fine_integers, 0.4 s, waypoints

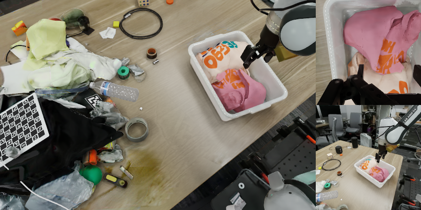R 450 -28 198, 0 0 -100, 21 98 0, 76. Camera 245 499 794, 38 -25 -89, -55 -84 0
44977,-2829,19836,-3371,-31204,-55,7578

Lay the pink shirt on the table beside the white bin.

47988,-4842,15303,-3210,-31205,-2,7601
